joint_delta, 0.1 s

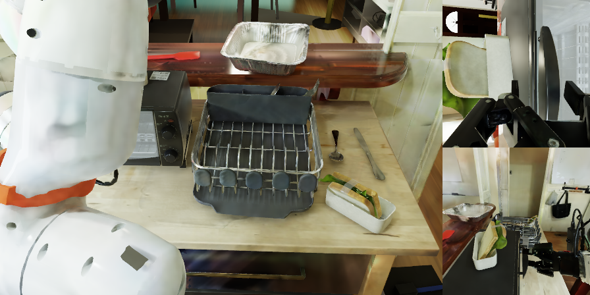R joints 2 26 55 -143 -127 99 55, 448 381 204, 97 5 -24, -24 -8 -97, 53. Camera -154 -254 713, 72 35 -60, 43 -90 -2

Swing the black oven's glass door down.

R510518492513503499480459
